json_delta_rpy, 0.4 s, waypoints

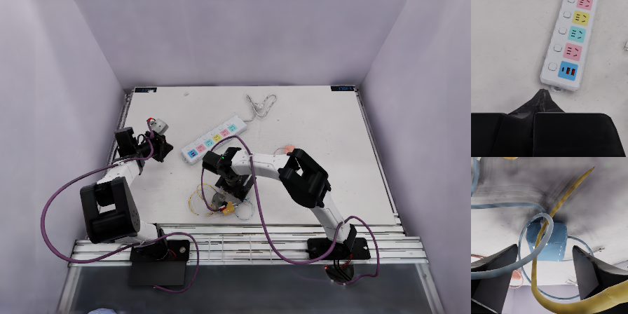R 267 18 27, 14 -11 -98, 53 85 -2, 69. L 365 291 117, 71 -55 -44, -60 -80 2, 0. Camera -182 25 946, 51 2 -86, -1 -100 -2

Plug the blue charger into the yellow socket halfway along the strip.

{"right": {"position": {"x": 0.7, "y": 1.4, "z": -12.9}, "rotation": {"roll": 0.4, "pitch": -0.2, "yaw": -1.2}, "grip": 0.84}, "left": {"position": {"x": -0.1, "y": -0.2, "z": 0.0}}}
